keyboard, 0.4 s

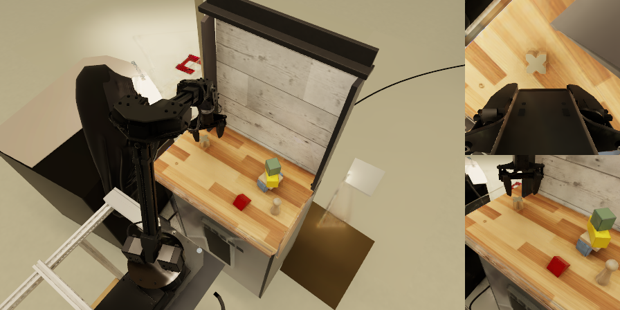R -68 649 519, -2 100 -3, 96 3 27, 49. Camera 717, -1 82 57, 100 1 0

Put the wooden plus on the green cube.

> a11 f10 w8
